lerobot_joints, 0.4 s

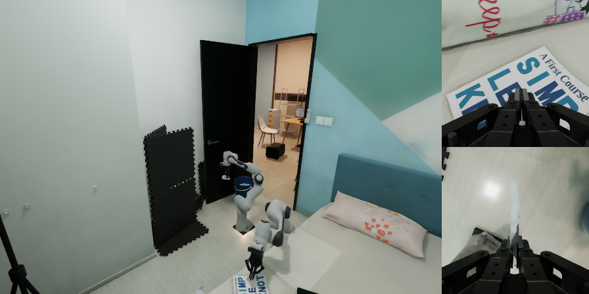R joints -14 -60 -48 -108 -37 62 -41, -106 -615 507, 5 12 -99, -91 -41 -10, 4. L joints 18 19 4 -76 -1 135 -45, 747 535 533, 60 23 -77, 36 -93 1, 1. Camera 1517 1146 1653, -62 -72 -30, -76 65 0
{"right_j1.pos": -14.3, "right_j2.pos": -59.8, "right_j3.pos": -47.5, "right_j4.pos": -108.0, "right_j5.pos": -37.4, "right_j6.pos": 61.9, "right_j7.pos": -41.4, "right_grip.pos": 4, "left_j1.pos": 18.1, "left_j2.pos": 18.8, "left_j3.pos": 3.7, "left_j4.pos": -76.3, "left_j5.pos": -1.5, "left_j6.pos": 134.9, "left_j7.pos": -44.9, "left_grip.pos": 2}

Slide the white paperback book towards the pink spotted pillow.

{"right_j1.pos": -20.3, "right_j2.pos": -63.7, "right_j3.pos": -52.8, "right_j4.pos": -107.5, "right_j5.pos": -50.7, "right_j6.pos": 66.2, "right_j7.pos": -45.4, "right_grip.pos": 0, "left_j1.pos": 18.6, "left_j2.pos": 19.6, "left_j3.pos": 3.8, "left_j4.pos": -75.4, "left_j5.pos": -1.9, "left_j6.pos": 135.0, "left_j7.pos": -44.3, "left_grip.pos": 0}
